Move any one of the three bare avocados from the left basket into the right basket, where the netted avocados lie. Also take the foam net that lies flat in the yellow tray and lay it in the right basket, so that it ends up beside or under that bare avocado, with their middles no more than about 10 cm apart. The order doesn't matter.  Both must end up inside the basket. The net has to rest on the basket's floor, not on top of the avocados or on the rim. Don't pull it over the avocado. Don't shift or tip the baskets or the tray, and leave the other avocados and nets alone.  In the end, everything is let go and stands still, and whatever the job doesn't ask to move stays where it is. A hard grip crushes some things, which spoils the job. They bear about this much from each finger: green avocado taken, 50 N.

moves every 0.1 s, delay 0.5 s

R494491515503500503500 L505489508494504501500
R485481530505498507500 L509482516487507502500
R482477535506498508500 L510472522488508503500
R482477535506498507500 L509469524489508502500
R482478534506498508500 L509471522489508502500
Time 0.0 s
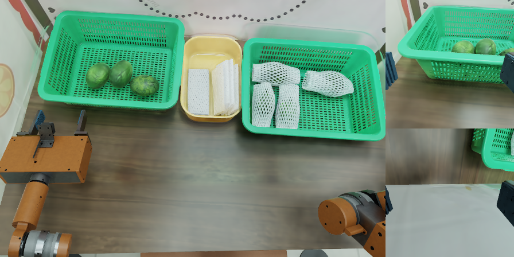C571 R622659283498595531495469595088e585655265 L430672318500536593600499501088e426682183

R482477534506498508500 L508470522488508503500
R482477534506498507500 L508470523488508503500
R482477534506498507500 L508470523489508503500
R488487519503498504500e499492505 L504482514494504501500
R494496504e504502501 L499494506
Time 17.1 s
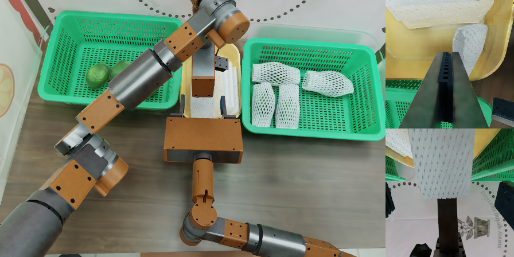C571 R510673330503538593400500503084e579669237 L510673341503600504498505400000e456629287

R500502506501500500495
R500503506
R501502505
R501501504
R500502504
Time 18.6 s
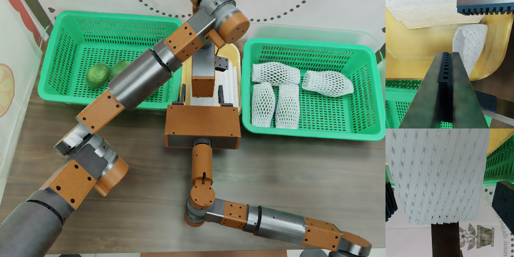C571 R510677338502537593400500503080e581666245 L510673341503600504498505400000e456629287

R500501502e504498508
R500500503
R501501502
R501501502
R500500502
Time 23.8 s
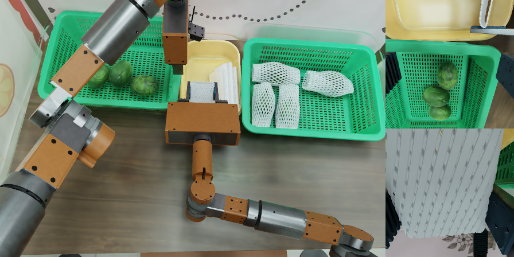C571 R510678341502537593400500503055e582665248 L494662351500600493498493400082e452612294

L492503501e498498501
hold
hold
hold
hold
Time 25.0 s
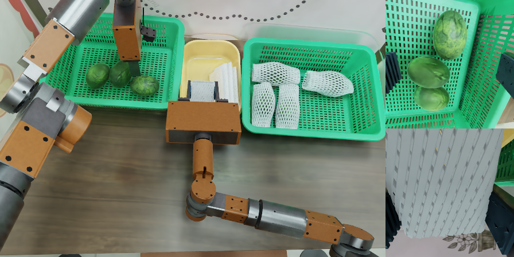C571 R511677341503537593400500503055e582664249 L470674355500598479506479402082e445604297

R504459496e499488516
R503475499
R500494500
hold
hold
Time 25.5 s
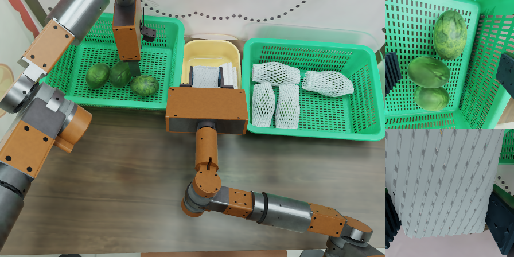C571 R512660341503537593400500503055e580661252 L470674355500598479506479402082e445604297

R503500501499501501500e501500500
R513499506498504502500e502500502
R526497512497508505500e503499503
R539496517495512508500e504499504
R549496519494515510500e505498506
R558498519493518512500e506498507
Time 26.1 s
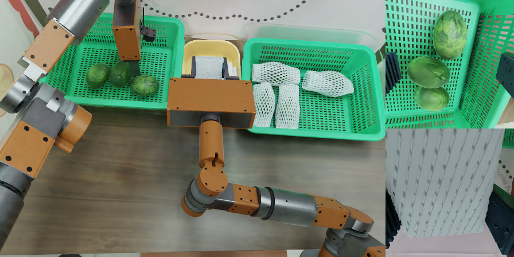C571 R513651340503537593400499503055e579658256 L470674355500598479506479402082e445604297

R566501517491520514500e506498507
R570504513490522515500e506498508
R572508507490523517500e506497508
R573512501489524518500e507498508
R571516495488525519500e505497508
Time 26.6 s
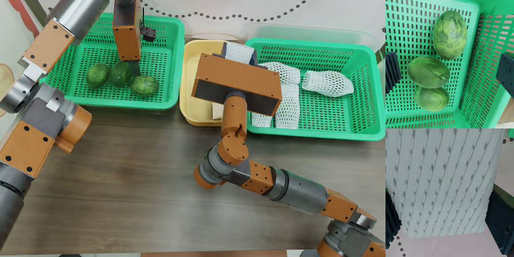C571 R532650348516547587404488525055e581657258 L470674355500598479506479402082e445604297

R565519489487524519500e505497508
R558521484487523519500e505497508
R550522480488522519500e504497507
R543523476488521519500e504498506
R534521475488519518500e503497506
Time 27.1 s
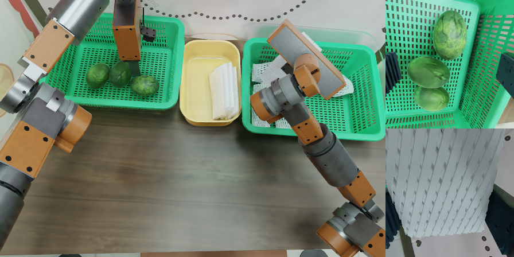C571 R571655352532571563431471567055e584656262 L470674355500598479506479402082e445604297

R526519476489516517500e502497506
R519517476490514516500e502498504
R514514479492513513500e502498504
R509511483493510510500e501498503
R505508488495506508500e500498502
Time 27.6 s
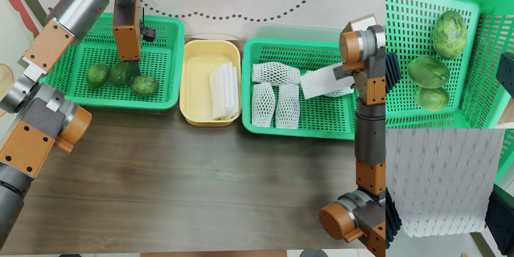C571 R599667342522593530476475594055e586655266 L470674355500598479506479402082e445604297

R503504494498504505500e500499501
R501501497e500500500
hold
hold
hold
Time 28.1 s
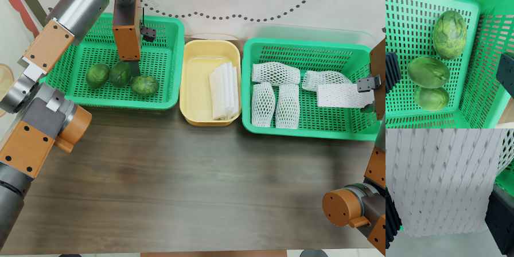C571 R608675331503599510503490599055e587653268 L470674355500598479506479402082e445604297

hold
R500506500498500500500 L501504498500503500500
R499512500 L502509497500505500500
R499514499498500500500 L502511498500505500500
R499515499497500500500 L502512497500505500500
R499514499497500500500 L503511497500505500500
R499513499497500500500 L502512497500504500500
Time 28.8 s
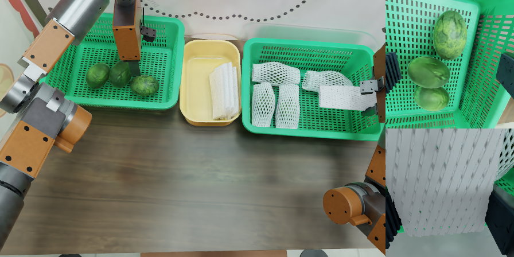C571 R608676329500600509506491599055e587653268 L470674355500598479505479402082e445605297

R499510499e507504498 L501509498500503500500
R499511499498500500500e507505498 L501510498500503500500
R501513499 L501512497500503500500
R499514500498500500500 L501512496500503500500
R499514499497500500500 L501513496500503500500e506511496
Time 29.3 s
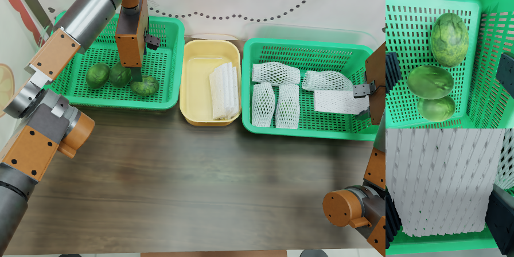C571 R608682329500600504506496600055e587655267 L472680354499598480495480402082e445608296

R499513499 L501513497499503500500e508510496
R499513500498500500500 L502512497e505505498
R499511499 L502509497500502500500
R499509499499501501500 L501509498
R499508500 L500510498
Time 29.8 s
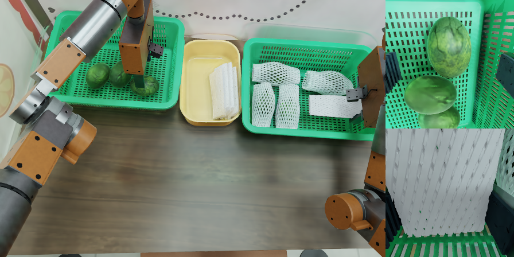C571 R607689329500600501506499600055e589657265 L472685353497598481489480402082e446612295

R499508500499500500500 L499509498
R499507500 L500508498
R499506500 L500507498
R500506499e506503498 L500506498
R500506499e507503499 L500505499
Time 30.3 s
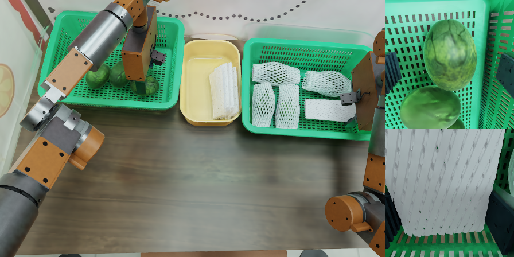C571 R607695329500600498507502600055e590658264 L474691352497598480486480403082e447616294

R501505500 L500505499
R500504500499500500500 L500504499
R499503500 L499504499500501500500
R499503500 L500504499
R500503500 L500504499
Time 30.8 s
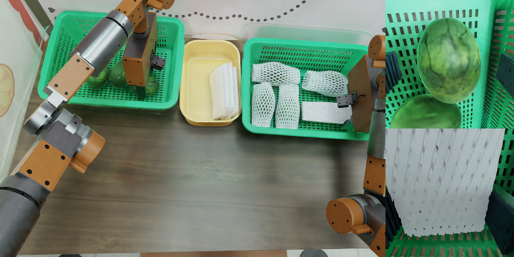C571 R606699329499600497507503600055e591659263 L473695351497598480486480403082e447619293

R500503500 L500503499
R499503500 L500503499
R500502500 L500502499
R500502499 L500502499
R499502500 L500502500
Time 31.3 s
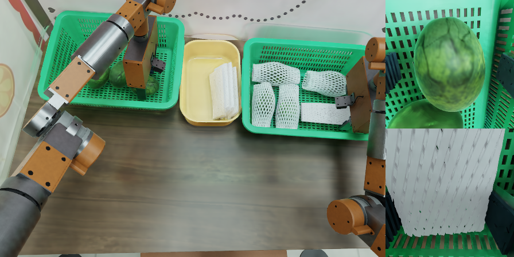C571 R606700329500600497507503600055e591660263 L473697350497598480485480403082e447620293

R499502500 L499503500e505503498
R500503500499500500500 L500502499e505503498
R500503500 L501502498
R500502499 L500503499
R500503500 L500503500
